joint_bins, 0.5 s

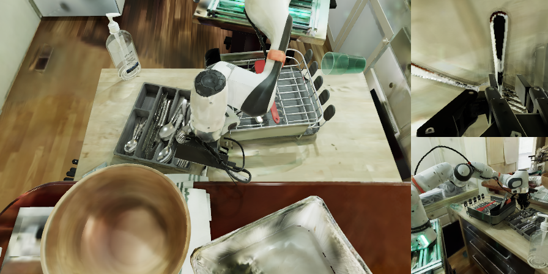R joints 12 72 -30 -50 33 122 165, 819 -40 34, 13 0 -99, 2 -100 1, 26. Camera 1134 62 818, -45 -14 -88, -29 96 -1

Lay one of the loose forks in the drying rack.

129 129 124 129 132 127 127 78
